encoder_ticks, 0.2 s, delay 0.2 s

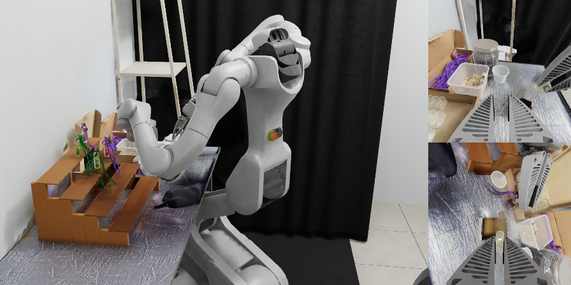R joints 28 -49 -126 -141 48 -48 3, 209 -15 134, 41 36 -84, 83 23 51, 15. L joints 82 38 0 -128 -21 64 -45, 265 97 137, 47 -65 -60, -77 -63 9, 29. Base. Camera -1226 1323 831, 63 -69 -34, -74 -67 0
2368,1487,612,439,2592,1503,2081,15,2984,2483,2048,590,1808,2781,1533,29,0,0,2048

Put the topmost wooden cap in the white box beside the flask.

2338,1490,581,445,2540,1525,2051,9,2739,2527,2251,832,1802,2713,1446,30,0,0,2048
